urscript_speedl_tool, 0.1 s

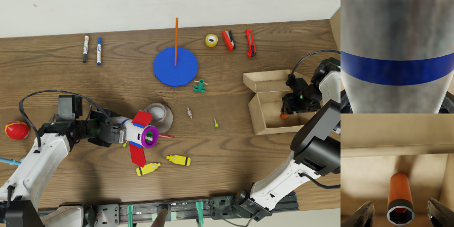R 441 773 292, 0 100 0, 100 0 9, 49. L -190 738 223, 52 79 32, -14 46 -88, 69. Camera 835, 0 94 34, 100 0 0

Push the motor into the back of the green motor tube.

speedl(in_tool([0.000, 0.000, 0.000, 0.00, 0.00, 0.00]), a=5) # right
rq_move(240) # right
speedl(in_tool([0.000, 0.000, 0.000, 0.00, 0.00, 0.00]), a=5) # left
rq_move(181) # left
